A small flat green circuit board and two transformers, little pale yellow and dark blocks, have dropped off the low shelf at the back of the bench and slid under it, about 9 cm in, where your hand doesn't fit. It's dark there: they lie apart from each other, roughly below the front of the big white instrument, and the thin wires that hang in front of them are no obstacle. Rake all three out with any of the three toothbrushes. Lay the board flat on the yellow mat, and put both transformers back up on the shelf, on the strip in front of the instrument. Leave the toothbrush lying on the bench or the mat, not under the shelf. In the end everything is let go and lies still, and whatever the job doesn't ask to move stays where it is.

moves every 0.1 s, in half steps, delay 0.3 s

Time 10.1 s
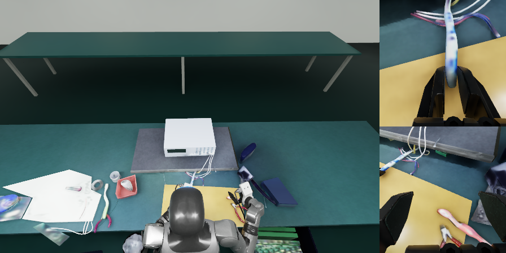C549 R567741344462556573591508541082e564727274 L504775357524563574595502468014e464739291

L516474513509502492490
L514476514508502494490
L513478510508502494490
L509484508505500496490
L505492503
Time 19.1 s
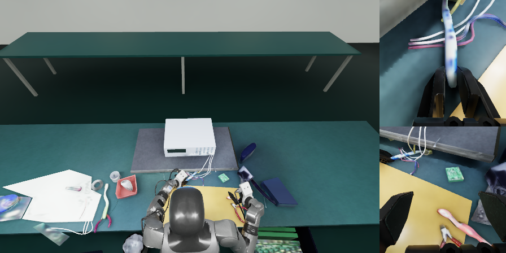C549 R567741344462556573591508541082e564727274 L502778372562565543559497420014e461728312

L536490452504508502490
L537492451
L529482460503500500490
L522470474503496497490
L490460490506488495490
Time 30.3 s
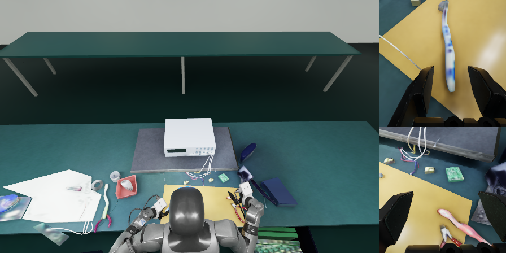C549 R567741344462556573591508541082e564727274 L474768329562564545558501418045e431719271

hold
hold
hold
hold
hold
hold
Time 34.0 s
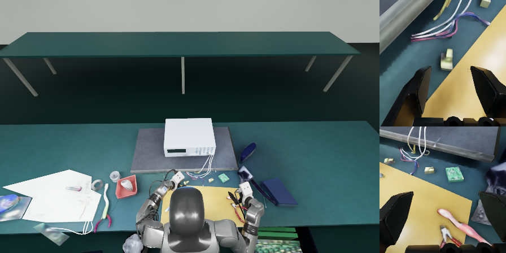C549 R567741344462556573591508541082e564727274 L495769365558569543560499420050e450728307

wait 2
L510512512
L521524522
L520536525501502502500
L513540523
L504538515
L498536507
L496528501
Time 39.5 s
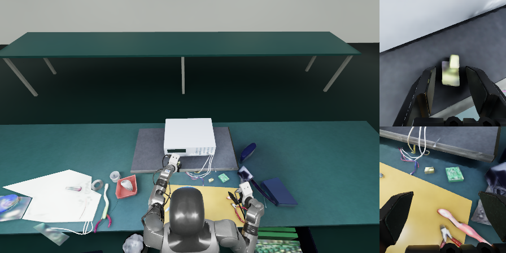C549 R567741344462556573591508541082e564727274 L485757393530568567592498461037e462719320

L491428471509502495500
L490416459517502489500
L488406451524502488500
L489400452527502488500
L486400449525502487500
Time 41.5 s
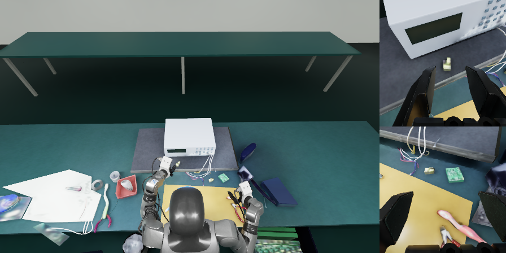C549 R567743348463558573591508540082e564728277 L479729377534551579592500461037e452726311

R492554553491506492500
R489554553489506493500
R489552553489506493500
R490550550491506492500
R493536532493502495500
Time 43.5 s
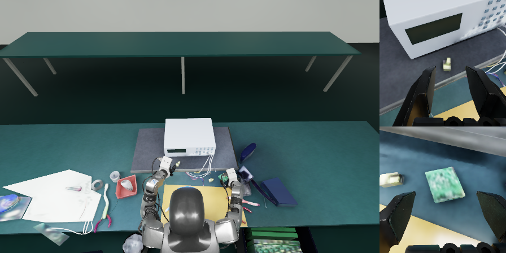C549 R563769372477572565596504529076e557728302 L479729377534551579592500461037e452726311

R494494508
R497496503
R498496504
R498496504
R498500501
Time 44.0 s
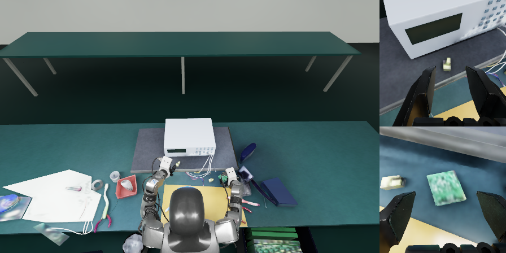C549 R562768373477572565595503530076e557728302 L479729377534551579592500461037e452726311

hold
hold
R496522508496488498500
R494542521493476498500
R496550517493478498500
R501552502493486498500
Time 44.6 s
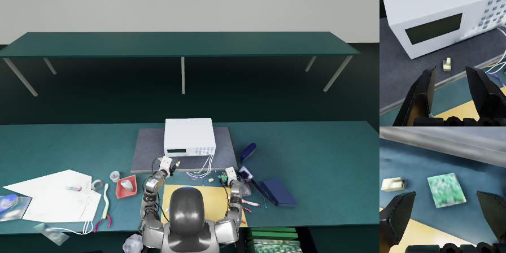C549 R562768375476572565595503532076e556726305 L479729377534551579592500461037e452726311

R501542492496494498500
R505528493
R506514495500500500460
R506506498500500500460
R505504496498500501472
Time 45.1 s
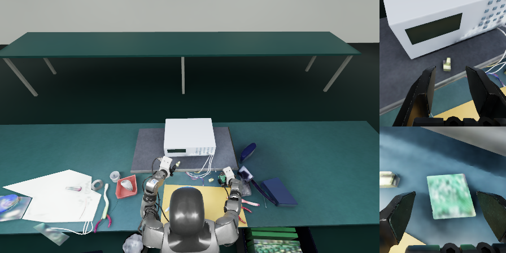C549 R560777377470574560591503542076e556720314 L479729377534551579592500461037e452726311

R502502496497500500482
R502502496497500500483
R503502497497500500483
R500482487500500500490
R498462476
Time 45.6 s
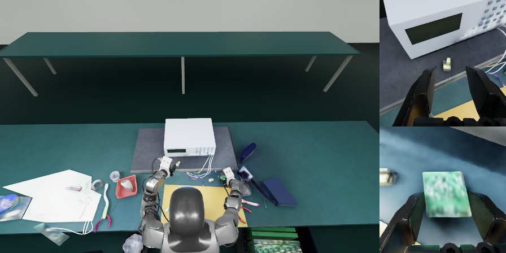C549 R561777377469574560591503542051e557719314 L479729377534551579592500461037e452726311

R484432459505502503490
R472414448511500507490
R473428470514498507490
R486452496511500504490
R492482506505502503490
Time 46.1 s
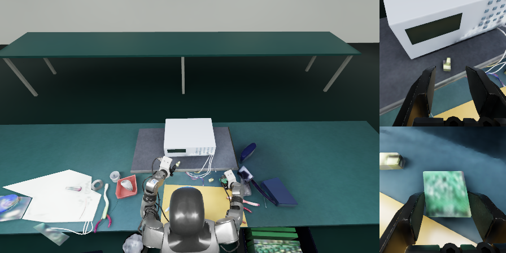C549 R560772367470575559591503542050e558727303 L479729377534551579592500461037e452726311

R497494503
hold
R501496502
hold
hold
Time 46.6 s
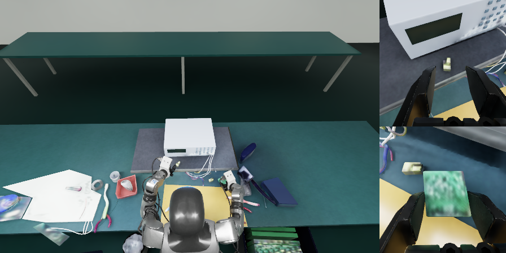C549 R559767367469572562591503542050e558729296 L479729377534551579592500461037e452726311

hold
hold
R479504478
R457508458499500498490
R456504459
R455500462
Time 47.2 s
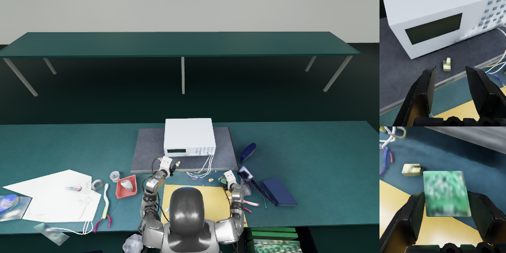C549 R558767366469572563591504541050e557730294 L479729377534551579592500461037e452726311

R452504454499498496490
R454506457
R456504459
R450506453498498494490
R454506457
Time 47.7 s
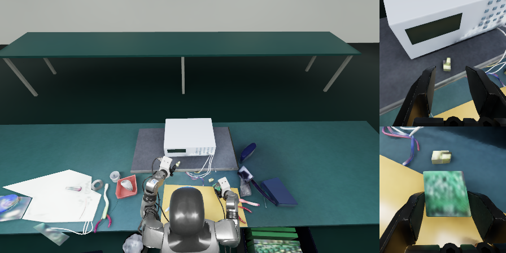C549 R547768355468572562591505541050e552734284 L479729377534551579592500461038e452726311

R463512468
R470522473
R479532481
R488536492
R495532497
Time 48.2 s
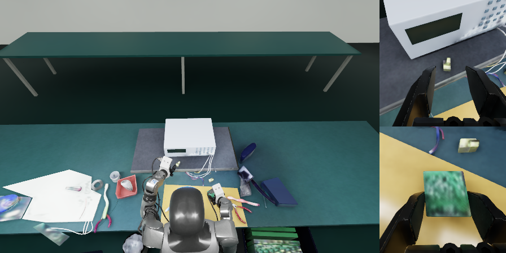C549 R539771346470574561591504541050e548735277 L479729377534551579592500461038e452726311

R493524495
R495512497497498500520
R495508497498498501520
R495506497498498501514
R495504497
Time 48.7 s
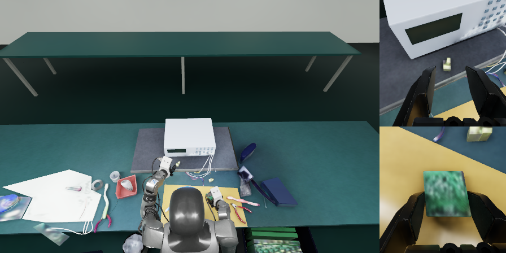C549 R538776346470573561591502541055e546735275 L479729377534551579592500461038e452726311

R493504495
R493504495
R495504497
R500482490
R503462485501500502500
R506444482506500501500
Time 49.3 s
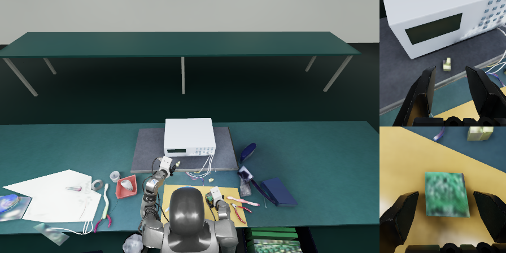C549 R538776346470573561591502541069e546735274 L479729377534551579592500461038e452726311

R509442482507500502500
R510460490
R507480496
R504494499
R504498499
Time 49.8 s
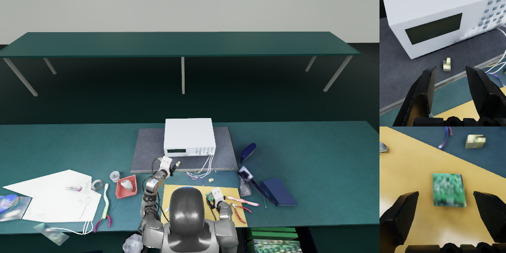C549 R538767342468571563591503542069e547734271 L479729377534551579592500461038e452726311

R504500499
hold
hold
hold
hold
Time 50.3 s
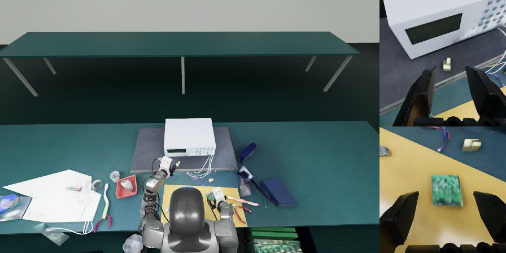C549 R539766342469571563591503542069e548734273 L479729377534551579592500461038e452726311

R503500529
R506502560502498499500
R507506562
R509510558498500501494
R508508560500500503494
R507506562
R505506537
R504506530500498500500
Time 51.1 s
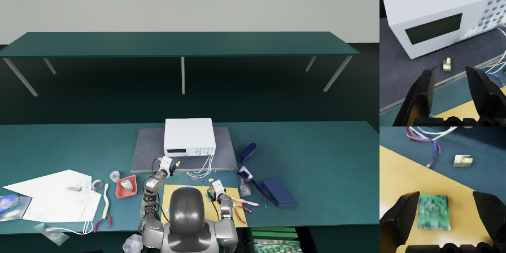C549 R540766356468570564590503543064e549735283 L479729377534551579592500461038e452726311

R504502533
R504498536
R501498530
R502498524
R501498523
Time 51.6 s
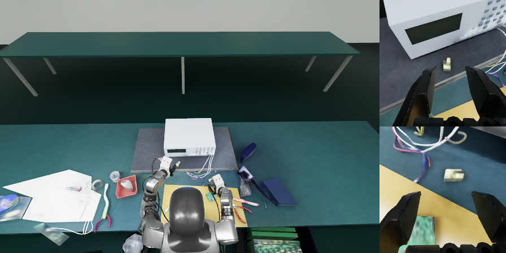C549 R541768363467570563590503544063e550734291 L479729377534551579592500461038e452726311

R502496524504500502500
R502494524
R502494524
R500494518
R500494513
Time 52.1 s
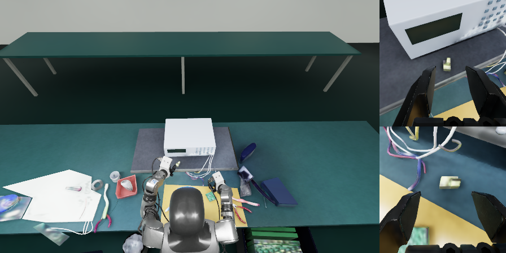C549 R541768367466570563590504544063e550733295 L479729377534551579592500461038e452726311

R500494510
R500492510
R499494508
R499496506
hold
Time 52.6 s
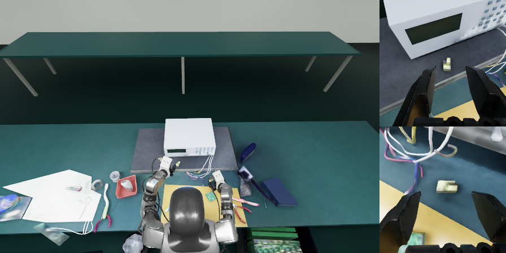C549 R541768369466569563590504544063e550733296 L479729377534551579592500461038e452726311

hold
hold
R494518515
R490536529
R489548525
R489550512
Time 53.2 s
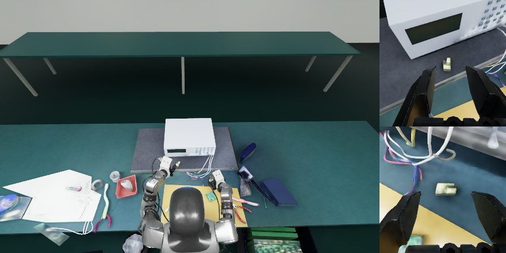C549 R541768370466569564590503544063e549732298 L479729377534551579592500461038e452726311

R493538504
R493526501
R494514499500498500460
R494506499500498500460
R493502501501498502472
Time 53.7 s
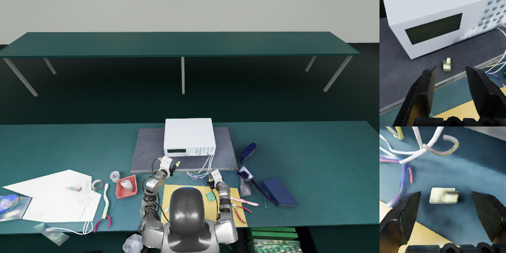C549 R540777374467569564590503544063e548731302 L479729377534551579592500461038e452726311

R494502499500498500486
R494500499498500501487
R494500499498500501487
R495480494
R495458488
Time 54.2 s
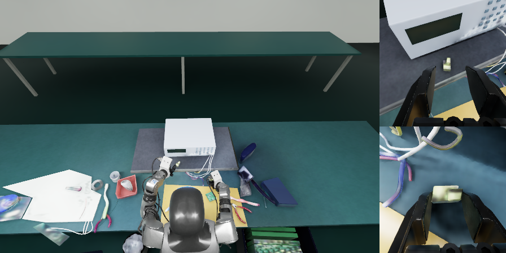C549 R540777374467569564590502544034e548731302 L479729377534551579592500461038e452726311

R497430477504498502490
R499414467507498502490
R501438476507500502490
R502466490
R503494497
